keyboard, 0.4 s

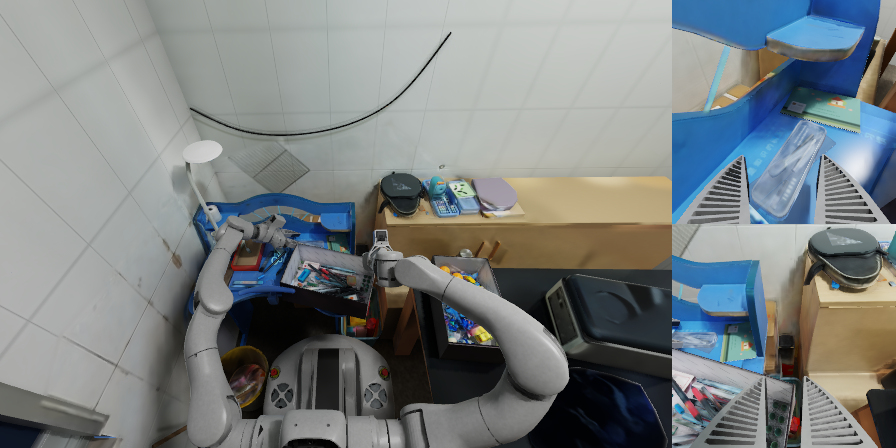R 122 836 625, 0 74 67, 100 0 -1, 38. L -179 993 832, 68 65 34, 50 -6 -87, 82. Camera 1041, -1 73 69, 100 2 0

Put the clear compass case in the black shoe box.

R> z2 L> d2 f6
